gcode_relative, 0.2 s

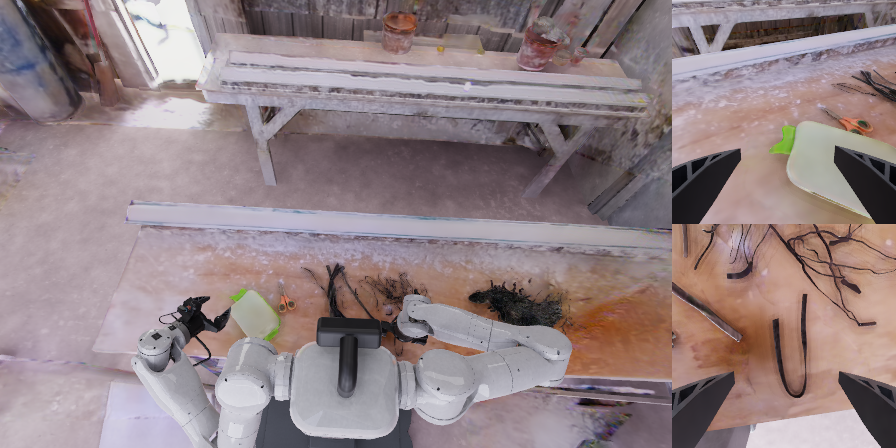R 200 -194 54, 1 1 -100, -17 -98 -1, 89. L 251 408 149, 74 -33 -59, -40 -92 2, 90. Camera -130 31 1290, 53 1 -85, 5 -100 2

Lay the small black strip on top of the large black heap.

T1 G91 G1 X-2.4 Y0.1 Z-0.2 A-0.5 B0.2 C-0.1 S89.2
